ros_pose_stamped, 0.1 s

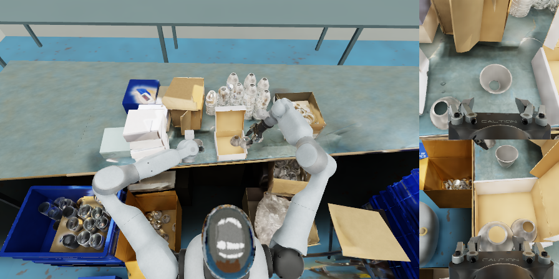R 629 -190 138, 2 46 -89, 100 -3 1, 56. L 614 106 96, 53 -6 -85, -4 -100 5, 74. Camera -90 46 1227, 56 -2 -83, -5 -100 -1
right_pose: {position: {x: 0.6294, y: -0.1903, z: 0.1383}, orientation: {x: -0.697, y: -0.677, z: -0.173, w: 0.164}}
right_gripper: {position: 0.0560}
left_pose: {position: {x: 0.6142, y: 0.1064, z: 0.0962}, orientation: {x: 0.961, y: -0.011, z: 0.276, w: 0.029}}
left_gripper: {position: 0.0741}

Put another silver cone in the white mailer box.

right_pose: {position: {x: 0.6319, y: -0.1727, z: 0.1351}, orientation: {x: -0.689, y: -0.684, z: -0.172, w: 0.166}}
right_gripper: {position: 0.0511}
left_pose: {position: {x: 0.6027, y: 0.1374, z: 0.0904}, orientation: {x: 0.963, y: 0.050, z: 0.265, w: 0.006}}
left_gripper: {position: 0.0745}
